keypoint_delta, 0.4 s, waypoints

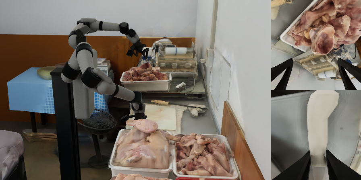R 32 841 1576, 7 100 0, 22 -2 98, 30. L 45 534 2176, 30 89 33, -73 0 68, 89. Camera 861, 0 34 94, 100 0 0

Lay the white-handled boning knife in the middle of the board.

R519457587509499527494500469 L500500500497500503504500497
